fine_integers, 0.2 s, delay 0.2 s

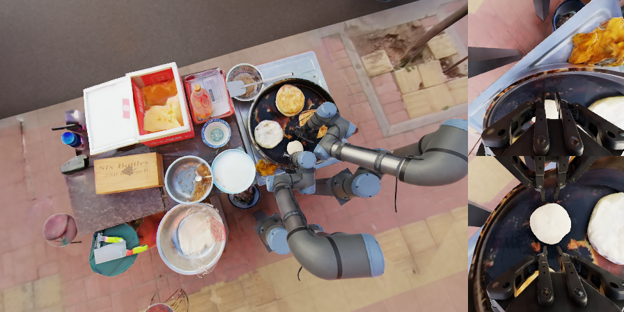R 374 -180 37, -11 21 -97, 85 53 2, 24. L 300 -71 32, 12 -12 -99, 79 61 2, 24. Camera 315 306 1250, 14 -7 -99, -52 -85 -1
37392,-17998,3704,-14172,-25674,-1993,2382,30011,-7077,3181,13108,26766,-822,2394

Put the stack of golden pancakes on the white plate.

37718,-18329,9689,-14465,-25538,-2008,2376,31321,-7459,9932,13792,26455,-859,2396
